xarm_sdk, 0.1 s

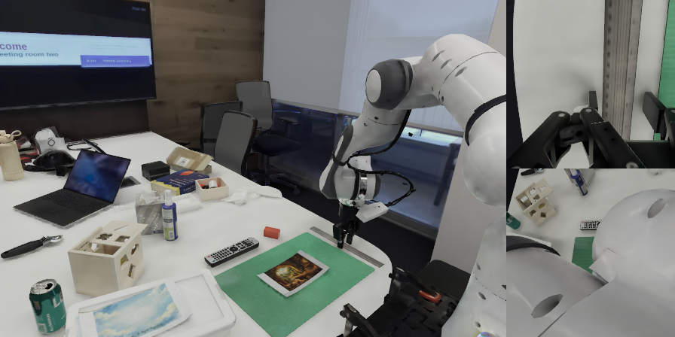R 502 -357 11, -1 1 -100, 5 100 1, 48. Camera -35 570 662, 71 -62 -34, -65 -76 2
arm.set_servo_cartesian([501.8, -357.2, 10.6, 179.5, -0.6, 177.0])
arm.set_gripper_position(467)

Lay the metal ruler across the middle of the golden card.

arm.set_gripper_position(434)
